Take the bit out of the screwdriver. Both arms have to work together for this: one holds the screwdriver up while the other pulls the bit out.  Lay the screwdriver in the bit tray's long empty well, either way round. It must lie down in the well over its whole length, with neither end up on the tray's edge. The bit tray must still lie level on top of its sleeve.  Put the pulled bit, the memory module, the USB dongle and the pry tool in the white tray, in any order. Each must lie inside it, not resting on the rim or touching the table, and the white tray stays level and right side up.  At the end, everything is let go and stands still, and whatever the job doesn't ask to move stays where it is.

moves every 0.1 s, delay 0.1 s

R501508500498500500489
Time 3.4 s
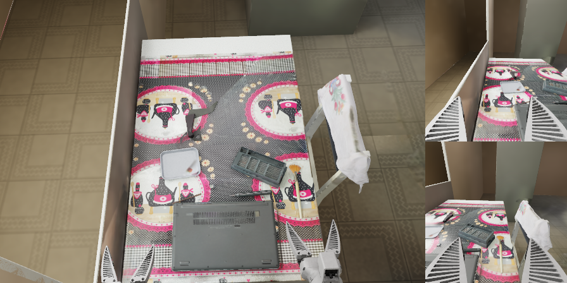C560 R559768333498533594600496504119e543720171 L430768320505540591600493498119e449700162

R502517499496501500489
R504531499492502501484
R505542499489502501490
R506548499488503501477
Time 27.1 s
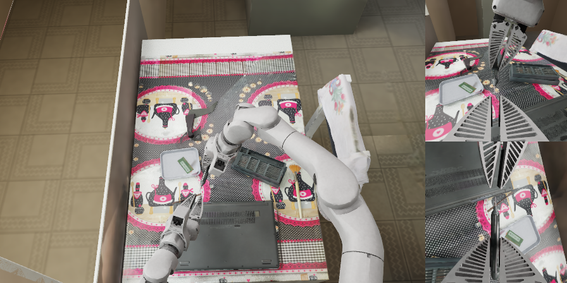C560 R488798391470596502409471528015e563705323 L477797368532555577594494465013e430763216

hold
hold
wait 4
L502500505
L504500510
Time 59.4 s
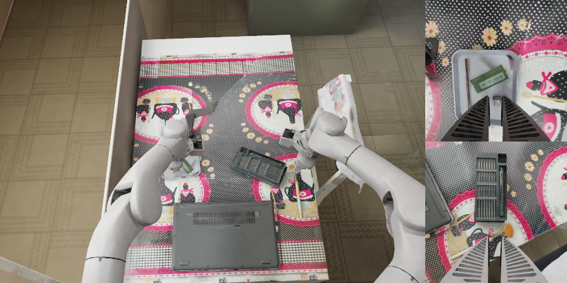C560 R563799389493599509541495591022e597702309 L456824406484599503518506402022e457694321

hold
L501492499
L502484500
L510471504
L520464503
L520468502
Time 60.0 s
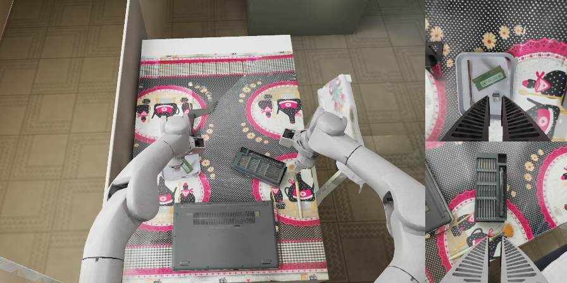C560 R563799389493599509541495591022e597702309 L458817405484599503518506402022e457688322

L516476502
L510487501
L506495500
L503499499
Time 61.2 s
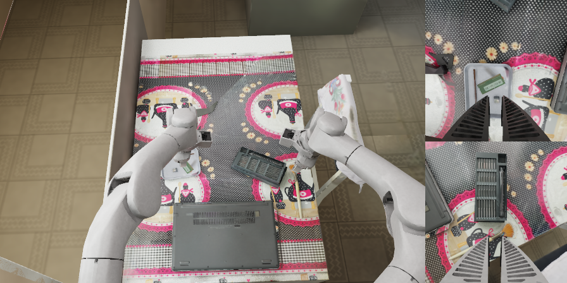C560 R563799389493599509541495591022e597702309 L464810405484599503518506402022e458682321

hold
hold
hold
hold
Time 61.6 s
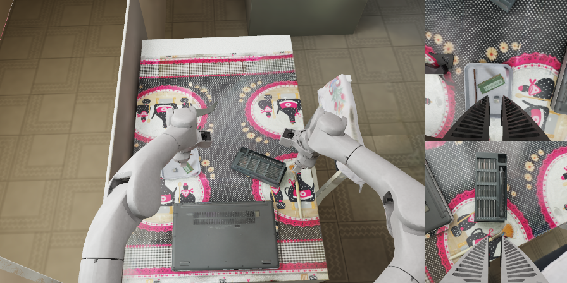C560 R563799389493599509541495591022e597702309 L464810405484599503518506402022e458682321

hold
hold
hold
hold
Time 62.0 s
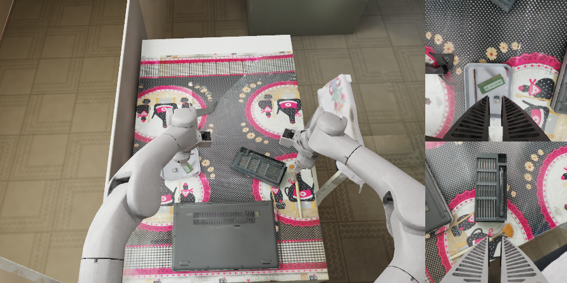C560 R563799389493599509541495591022e597702309 L464810405484599503518506402022e458682321

done
